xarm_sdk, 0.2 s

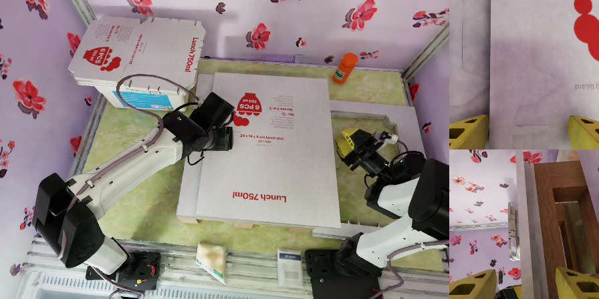R 335 -326 131, 80 61 -3, -4 1 -100, 42. L 332 43 144, 44 -17 -88, -10 -98 14, 58. Camera -6 10 803, 41 1 -91, -1 -100 -2
right.set_servo_cartesian([335.0, -325.9, 131.5, -91.7, 1.8, -52.8])
right.set_gripper_position(386)
left.set_servo_cartesian([332.5, 42.6, 143.9, 170.9, -26.8, -1.8])
left.set_gripper_position(527)

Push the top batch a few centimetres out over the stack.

right.set_servo_cartesian([335.0, -325.9, 131.4, -91.7, 1.8, -52.8])
right.set_gripper_position(383)
left.set_servo_cartesian([333.9, 15.4, 155.5, 164.0, -27.7, -2.1])
left.set_gripper_position(522)
